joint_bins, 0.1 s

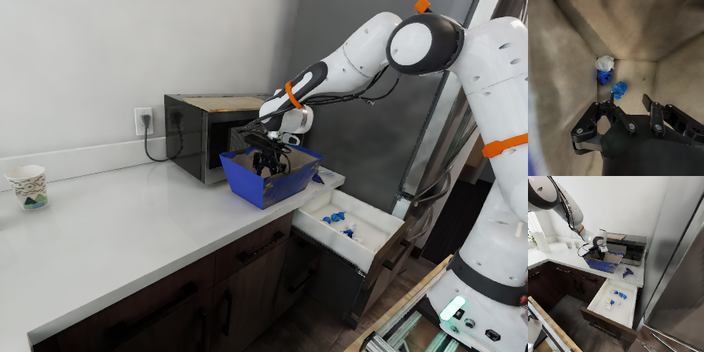R joints 14 37 -9 -100 17 137 71, 655 95 54, -3 12 -99, 98 22 0, 66. Camera -27 661 496, 70 -57 -43, -58 -80 13

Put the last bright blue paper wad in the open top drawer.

129 126 127 125 129 131 133 160
